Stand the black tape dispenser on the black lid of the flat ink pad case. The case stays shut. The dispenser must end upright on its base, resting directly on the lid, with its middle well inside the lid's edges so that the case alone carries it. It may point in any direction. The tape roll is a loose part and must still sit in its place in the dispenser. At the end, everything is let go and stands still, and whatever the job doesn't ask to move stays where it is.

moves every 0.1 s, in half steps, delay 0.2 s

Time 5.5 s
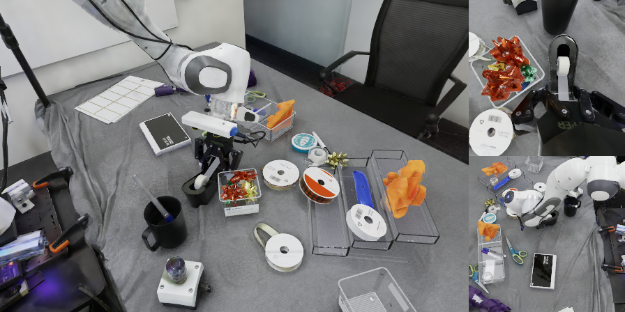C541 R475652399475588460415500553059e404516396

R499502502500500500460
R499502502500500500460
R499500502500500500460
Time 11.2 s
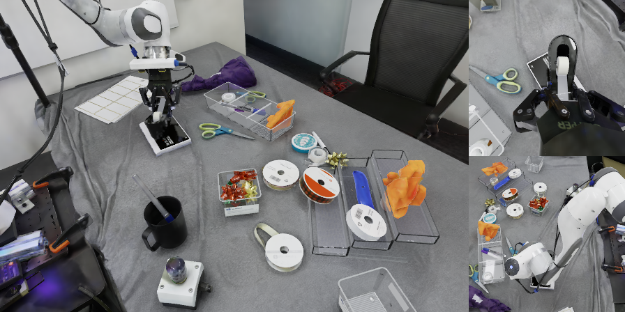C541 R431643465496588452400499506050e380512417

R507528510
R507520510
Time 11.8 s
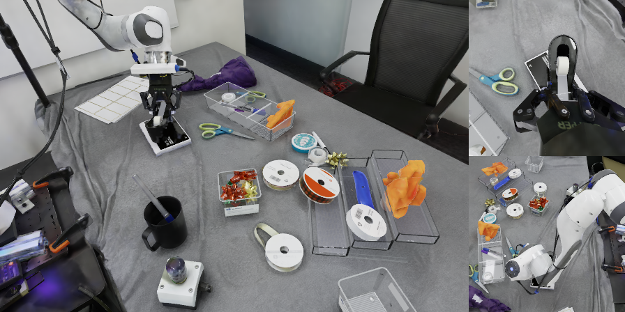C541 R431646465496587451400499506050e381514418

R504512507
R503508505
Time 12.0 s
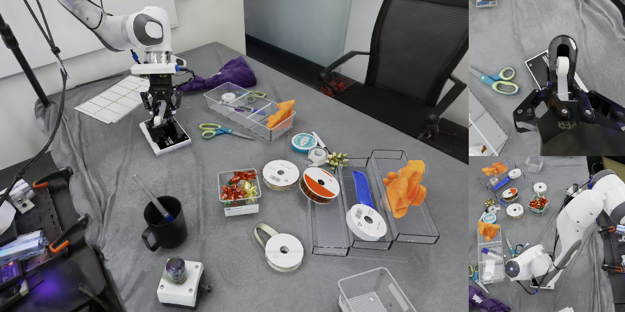C541 R431646465497588452400499506050e381514419

R501504502
R501504502
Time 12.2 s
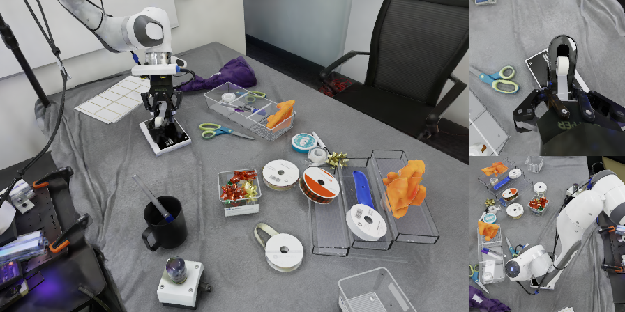C541 R431647466497588453400499506050e381514419

R501504502
R501504502
R501504502
R501504502
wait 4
R502502501501500498538
R502502501501500498538
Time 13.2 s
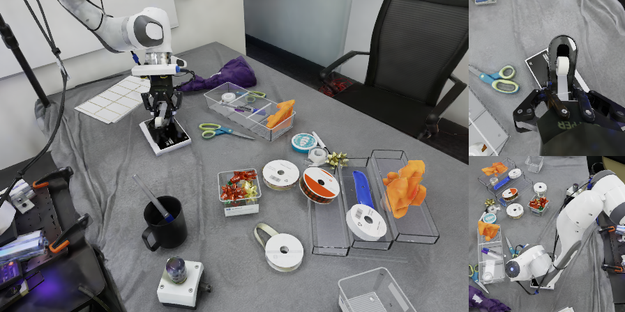C541 R431647466497588453400500506050e381514419

R502502501500500500538
R497502497498500501530
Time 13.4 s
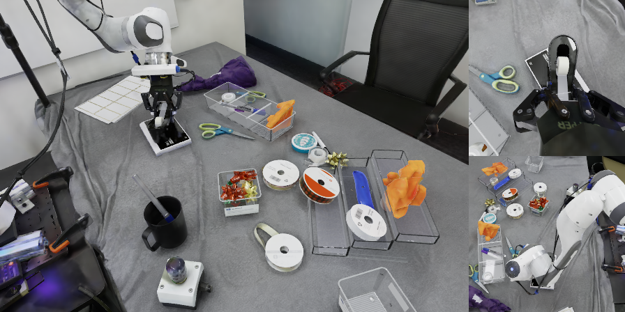C541 R431647466497588453400500506054e381514419

R495500495498500501520
R493498494498500501510
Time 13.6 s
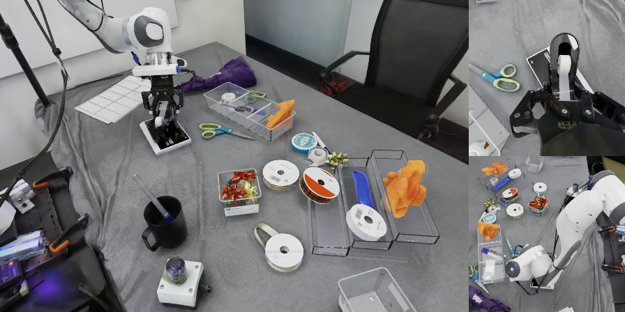C541 R432648467498589454400501505072e381515419

R493496494
R495494495
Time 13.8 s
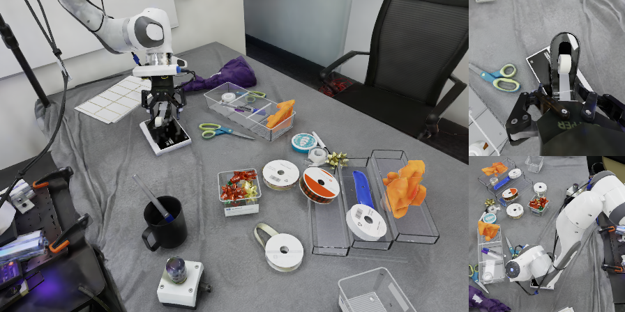C541 R432648467498589454400501505087e381515419

R495494495
R495494495
R495494495
R497496495
R497496495
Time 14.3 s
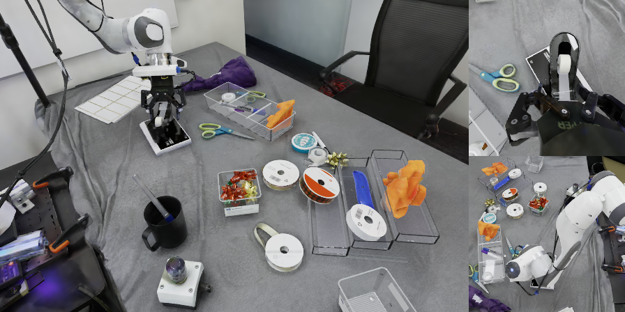C541 R432648467498588453400500505087e381515419

R499478498
R498462499
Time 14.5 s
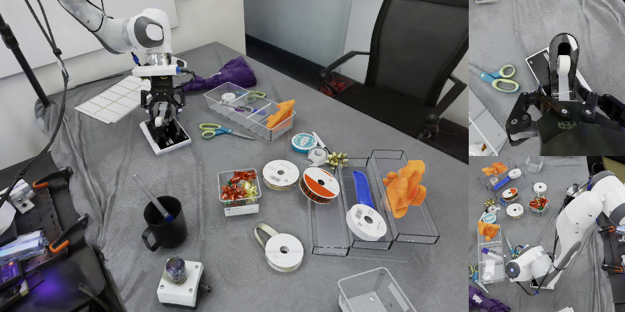C541 R432648466498588453400500505087e381515419

R498422499
R498390499
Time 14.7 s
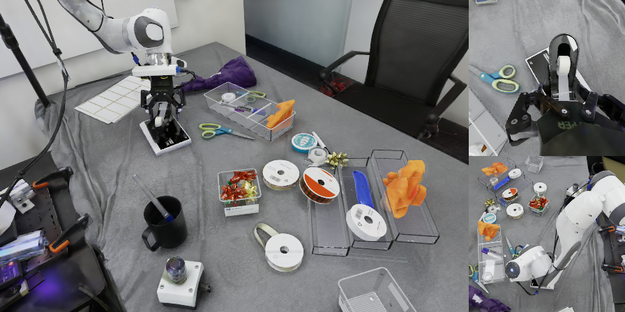C541 R432648466498588452400500505087e381515419

R498372499
R496370499
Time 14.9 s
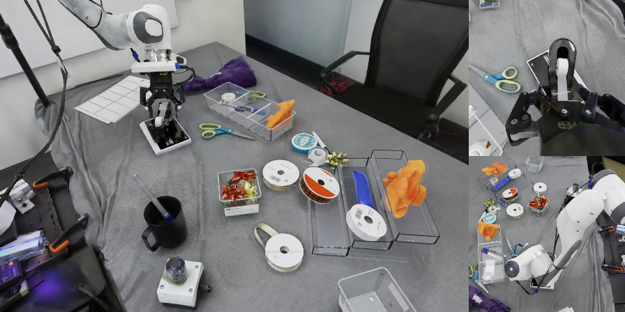C541 R432643466498588452400501506087e380513418

R493396496
R491424493
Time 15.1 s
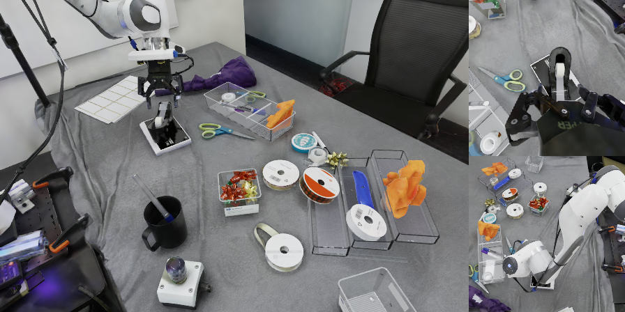C541 R432634467498588452400502507087e378508416

R490460491503496505500
R490486491503496505500
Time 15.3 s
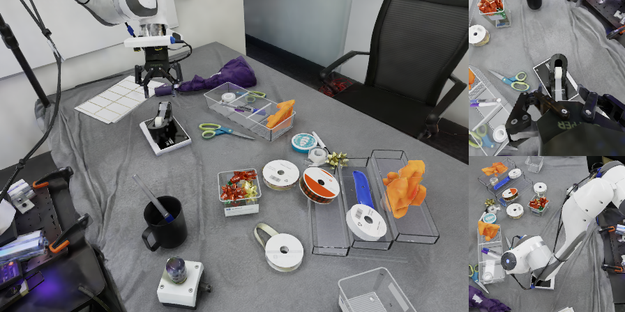C541 R433625467499588452400503507087e377505413

R490498491502496507500
R490502493502496507500
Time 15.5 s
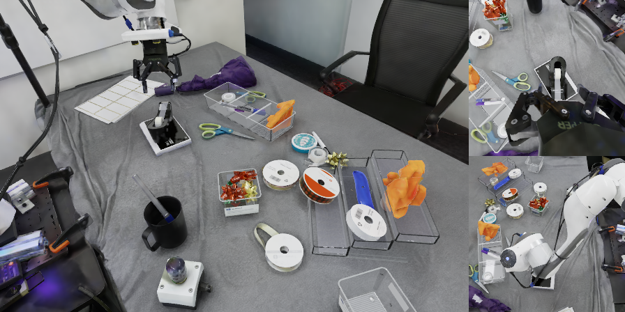C541 R433621467499588452400503507087e376503412

R491500495503496505500
R493500496503496505500
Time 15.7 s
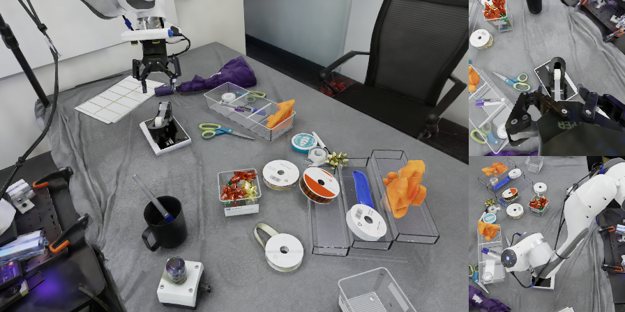C541 R432621467499588452400503507087e376503412

R494498498503498505500
R496498501
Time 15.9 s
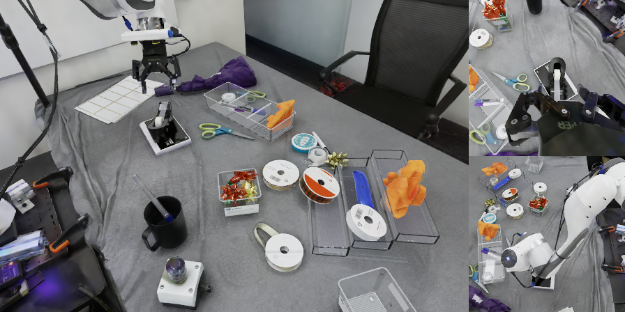C541 R432622466499588452400502506087e376503412

hold
hold
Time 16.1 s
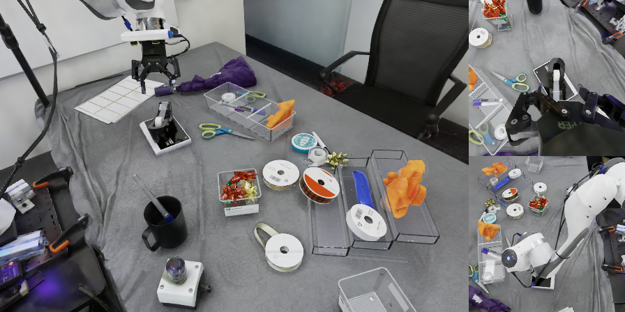C541 R432621466498588452400501506087e376502412

hold
hold
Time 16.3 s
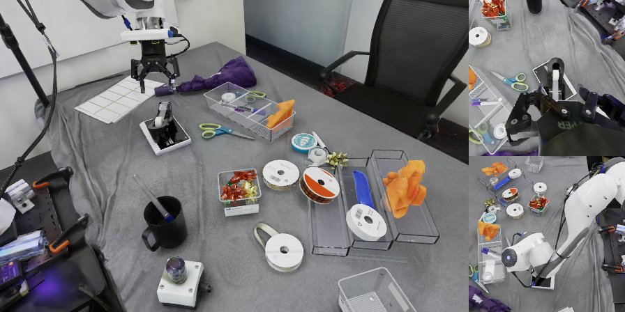C541 R431621466498588452400500506087e376502411

R502504501
R501504502
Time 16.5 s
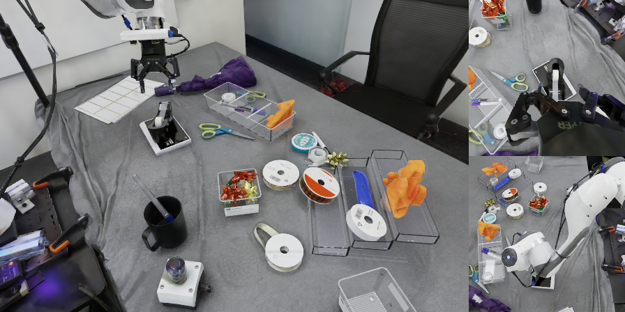C541 R431621466497588452400500506087e376502411

R501504502
R501502504
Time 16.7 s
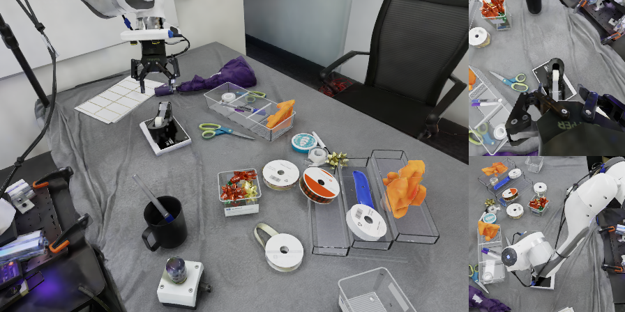C541 R431621466497588452400500506087e376502411

R501502502
hold
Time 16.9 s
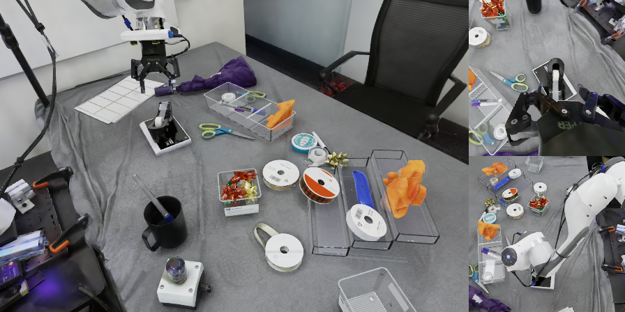C541 R431621466497588452400500506087e376502411

hold
hold
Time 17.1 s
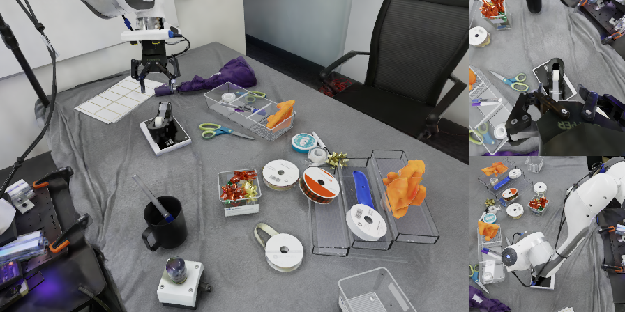C541 R431621466497588453400500506087e376502411

hold
hold
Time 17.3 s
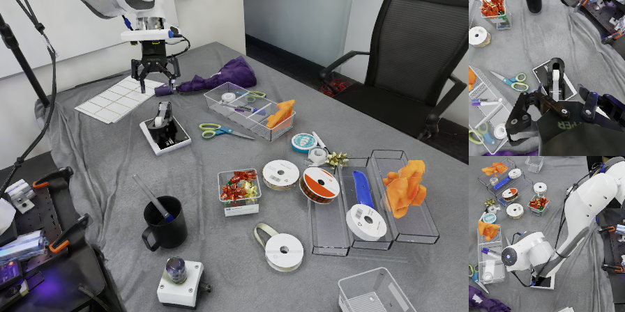C541 R432621466497588453400500506087e376502411

hold
hold
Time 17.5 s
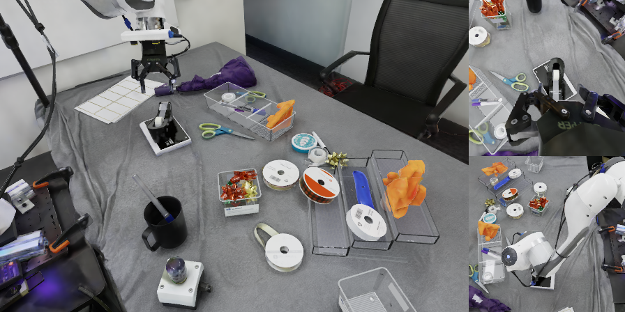C541 R432621466497588453400500506087e376502411

hold
hold
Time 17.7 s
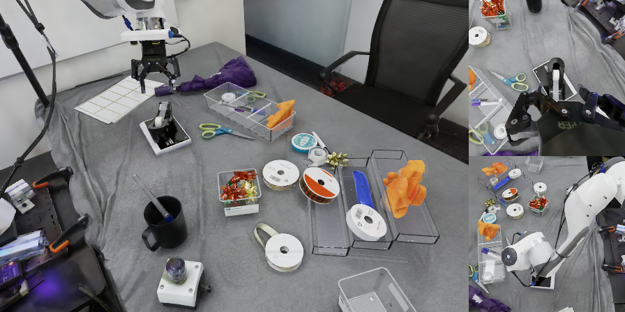C541 R432621466497588453400500506087e376502411

hold
hold
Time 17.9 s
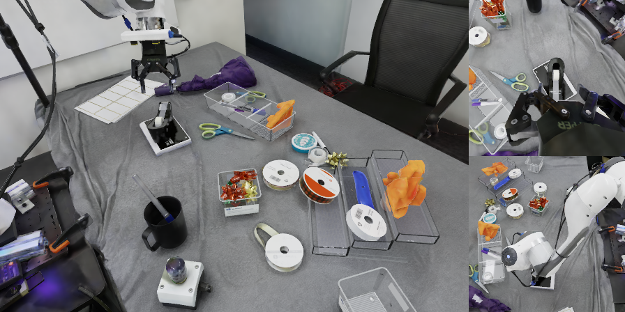C541 R432621466497588453400500506087e376502411

hold
hold
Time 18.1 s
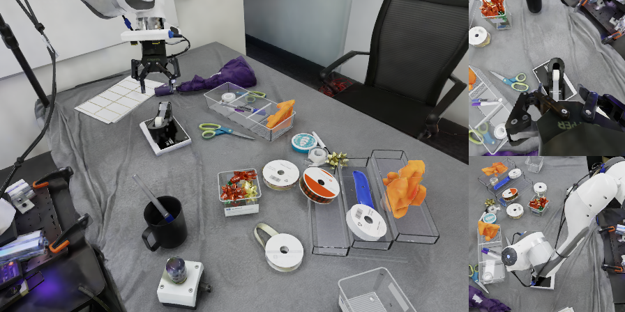C541 R432621466497588453400500506087e376502411

done
